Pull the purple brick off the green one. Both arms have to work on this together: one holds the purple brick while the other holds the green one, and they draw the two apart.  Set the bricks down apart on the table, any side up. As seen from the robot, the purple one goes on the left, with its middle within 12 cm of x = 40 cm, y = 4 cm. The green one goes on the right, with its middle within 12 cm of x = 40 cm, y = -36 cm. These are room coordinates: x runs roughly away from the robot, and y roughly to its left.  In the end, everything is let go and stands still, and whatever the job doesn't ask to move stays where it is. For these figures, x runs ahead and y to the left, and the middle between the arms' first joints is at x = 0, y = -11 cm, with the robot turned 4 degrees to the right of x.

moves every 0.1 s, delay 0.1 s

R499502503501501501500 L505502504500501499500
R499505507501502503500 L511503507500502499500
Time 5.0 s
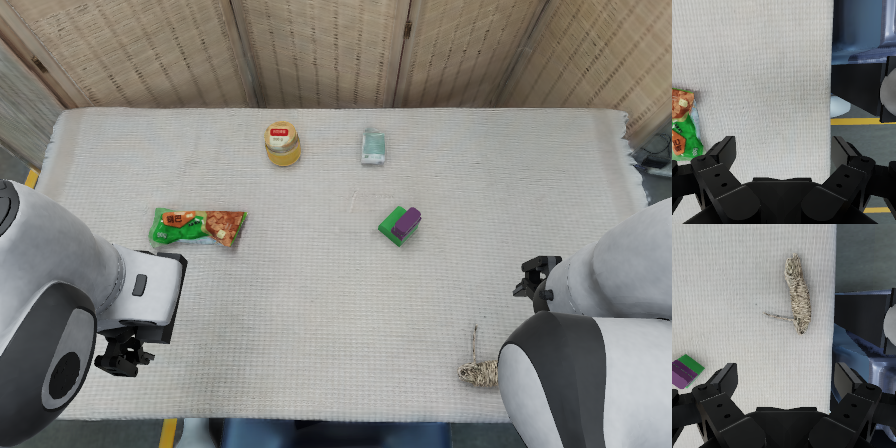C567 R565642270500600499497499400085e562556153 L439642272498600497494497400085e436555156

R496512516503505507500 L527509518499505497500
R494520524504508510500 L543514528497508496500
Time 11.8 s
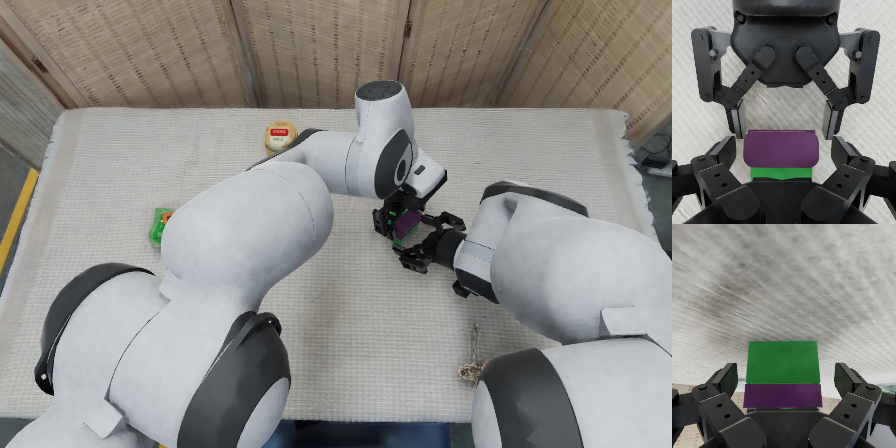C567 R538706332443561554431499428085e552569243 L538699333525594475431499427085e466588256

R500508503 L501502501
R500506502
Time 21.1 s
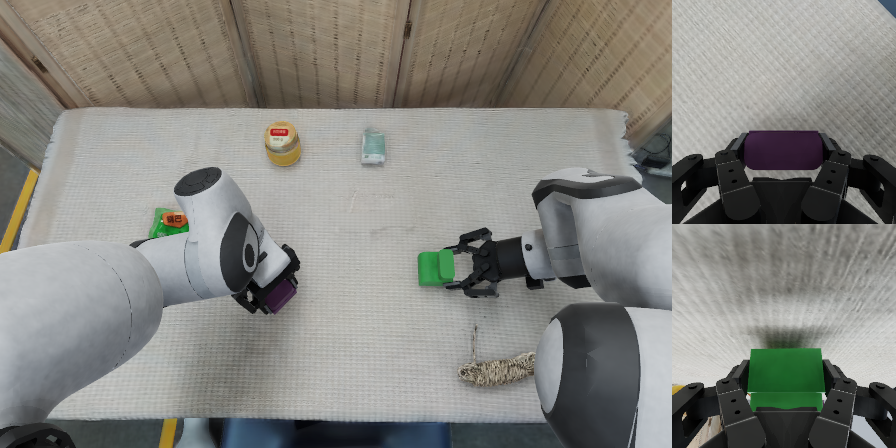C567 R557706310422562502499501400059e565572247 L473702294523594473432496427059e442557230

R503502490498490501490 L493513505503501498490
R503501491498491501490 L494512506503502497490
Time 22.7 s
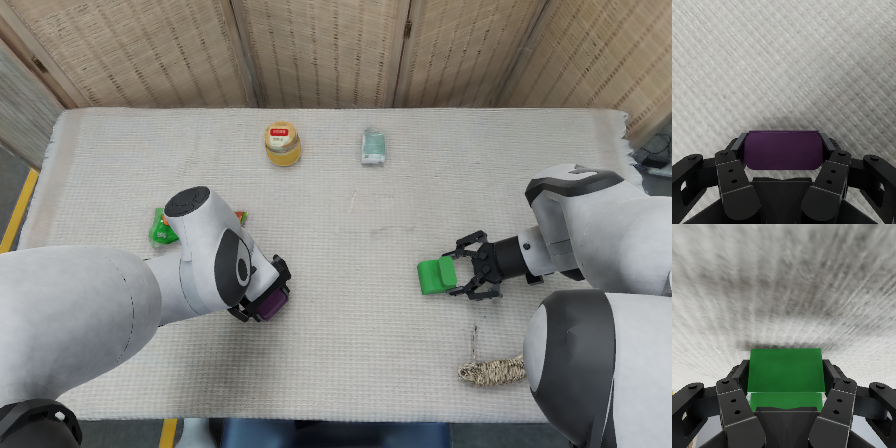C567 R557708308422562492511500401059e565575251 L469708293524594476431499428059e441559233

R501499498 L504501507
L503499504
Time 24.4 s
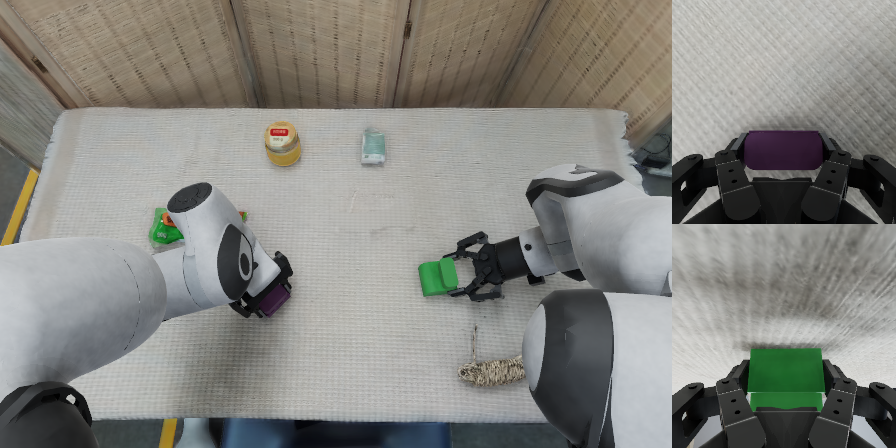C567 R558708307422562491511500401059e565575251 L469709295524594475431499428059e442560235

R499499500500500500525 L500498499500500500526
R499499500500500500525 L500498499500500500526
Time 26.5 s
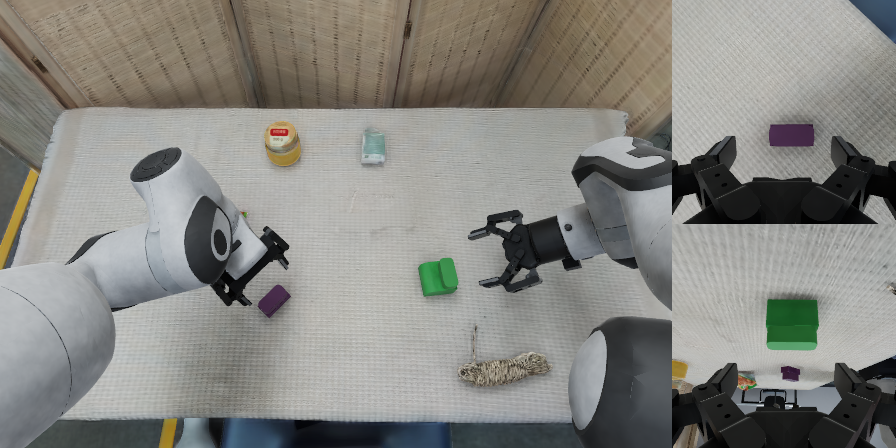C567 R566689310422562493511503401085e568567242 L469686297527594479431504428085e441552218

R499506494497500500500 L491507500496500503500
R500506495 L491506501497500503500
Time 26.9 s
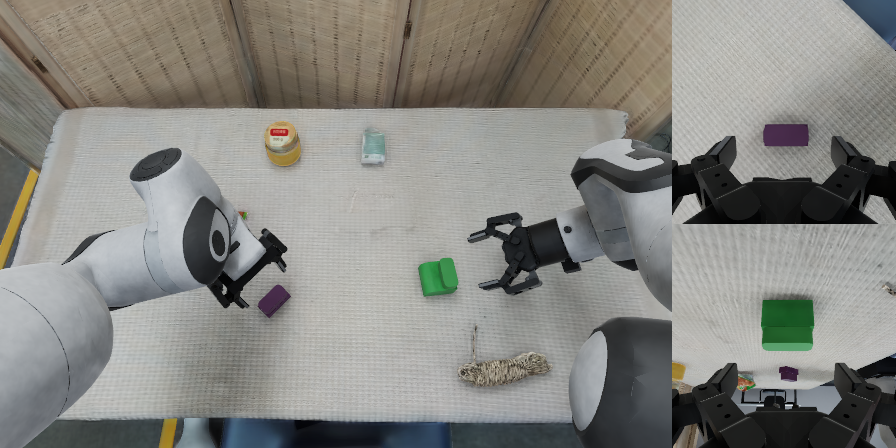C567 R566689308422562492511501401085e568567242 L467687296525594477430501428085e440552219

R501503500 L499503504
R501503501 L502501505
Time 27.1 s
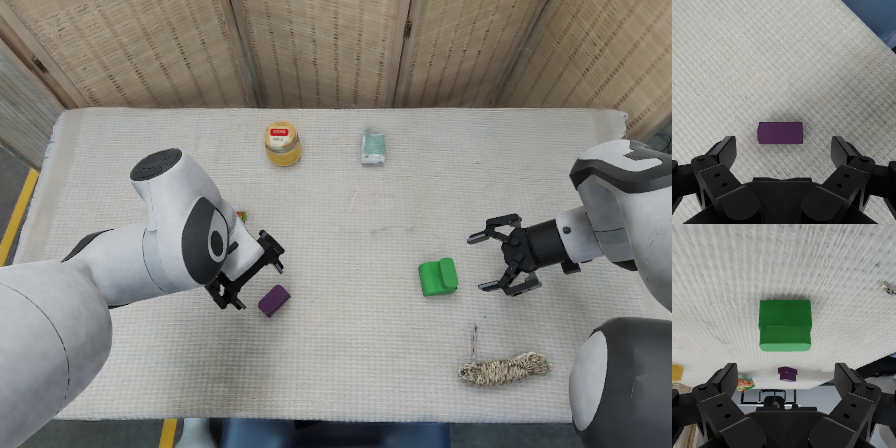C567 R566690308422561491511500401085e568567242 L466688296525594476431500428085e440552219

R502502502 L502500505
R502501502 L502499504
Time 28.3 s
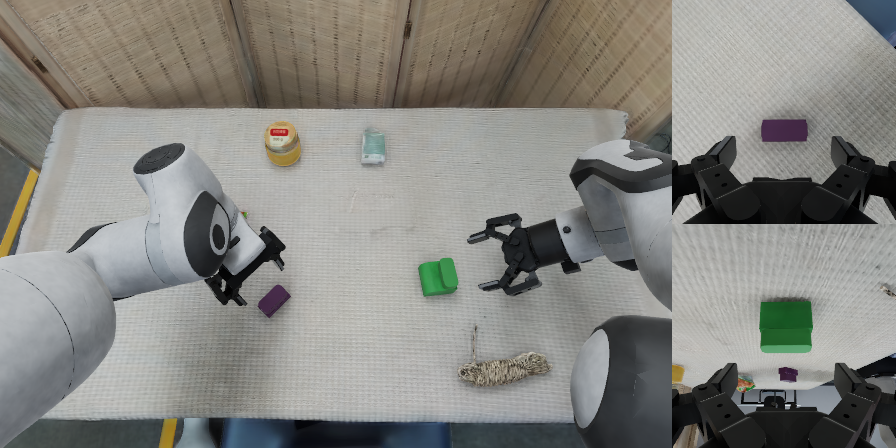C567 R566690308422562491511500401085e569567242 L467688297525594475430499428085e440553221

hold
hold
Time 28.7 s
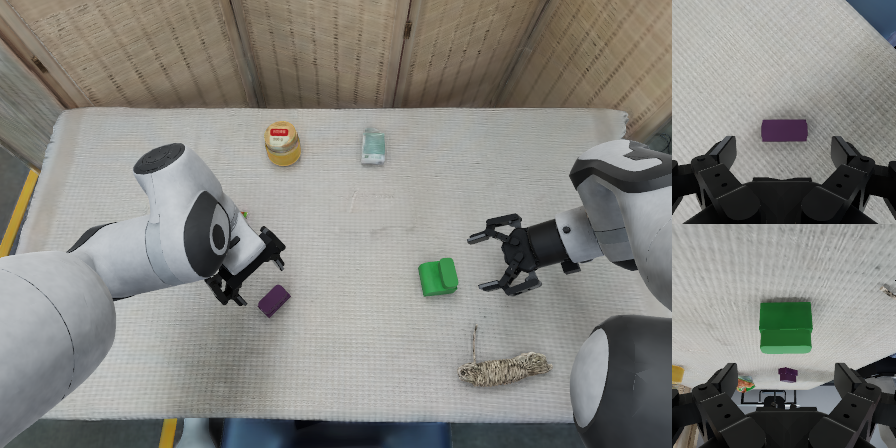C567 R566690308422562491511500401085e569567242 L467688297525594475430499428085e440553221

hold
hold
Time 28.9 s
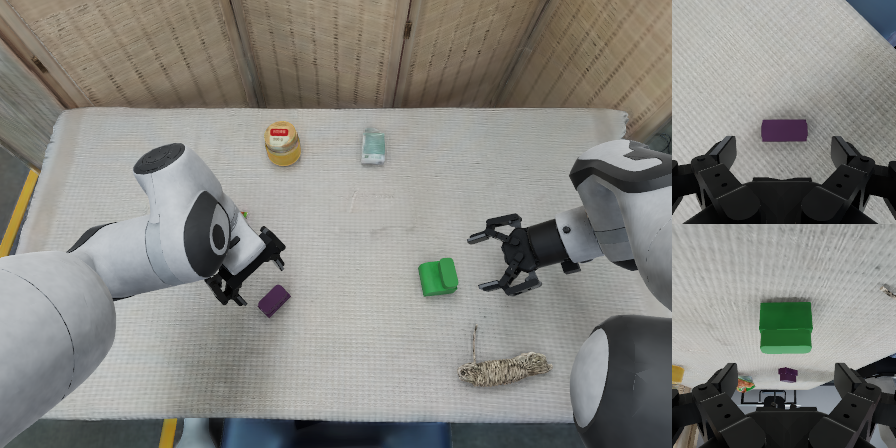C567 R566690308422562491511500401085e569567242 L467688297525594475430499428085e440553221

hold
hold
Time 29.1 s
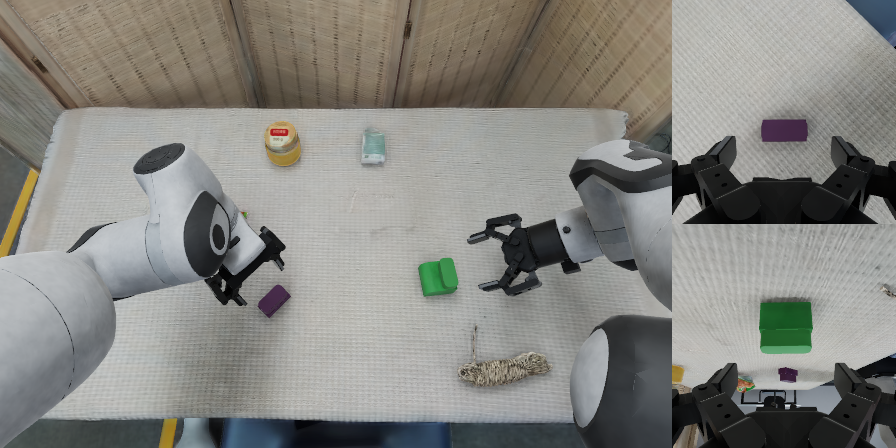C567 R566690308422562491511500401085e569567242 L467688297525594475430499428085e440553221

done
